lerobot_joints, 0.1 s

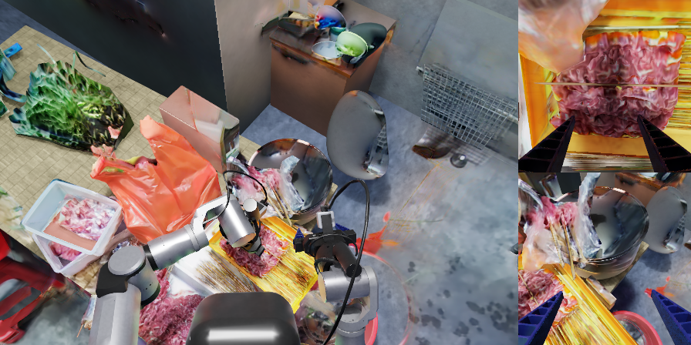R joints -10 -7 -6 -137 -13 88 -92, 433 -224 224, 78 11 -62, 13 -99 -1, 103. L joints -76 23 -63 -72 64 79 64, 429 -16 116, 15 -12 -98, -61 -79 0, 75. Camera 6 -47 1313, 49 -1 -87, -4 -100 -1
{"right_j1.pos": -9.8, "right_j2.pos": -7.4, "right_j3.pos": -6.2, "right_j4.pos": -137.3, "right_j5.pos": -13.4, "right_j6.pos": 87.5, "right_j7.pos": -91.6, "right_grip.pos": 100, "left_j1.pos": -76.1, "left_j2.pos": 23.2, "left_j3.pos": -63.3, "left_j4.pos": -71.7, "left_j5.pos": 63.9, "left_j6.pos": 79.4, "left_j7.pos": 63.6, "left_grip.pos": 73}

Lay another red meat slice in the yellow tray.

{"right_j1.pos": -9.8, "right_j2.pos": -7.4, "right_j3.pos": -6.2, "right_j4.pos": -137.3, "right_j5.pos": -13.4, "right_j6.pos": 87.5, "right_j7.pos": -91.6, "right_grip.pos": 100, "left_j1.pos": -73.9, "left_j2.pos": 30.3, "left_j3.pos": -62.6, "left_j4.pos": -85.1, "left_j5.pos": 64.4, "left_j6.pos": 83.2, "left_j7.pos": 57.0, "left_grip.pos": 74}
